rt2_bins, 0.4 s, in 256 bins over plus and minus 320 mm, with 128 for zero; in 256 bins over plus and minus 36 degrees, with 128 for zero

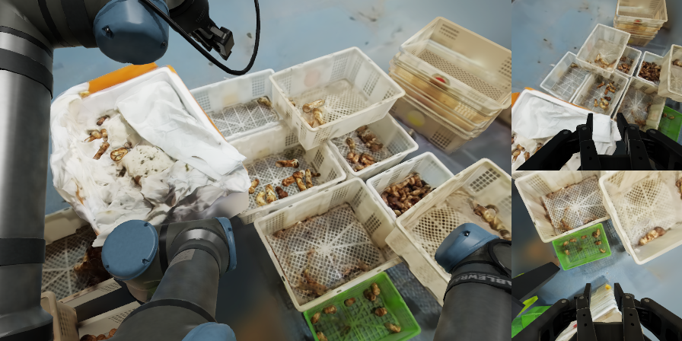R 341 -411 571, 0 0 -100, 66 -75 0, 40. L 378 291 857, 48 0 -88, -1 -100 -1, 40. Camera 0 -84 1250, 42 31 -85, 59 -80 0

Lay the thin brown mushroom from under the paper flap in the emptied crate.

0 128 128 128 128 128 128 139 130 150 118 136 137 122 139
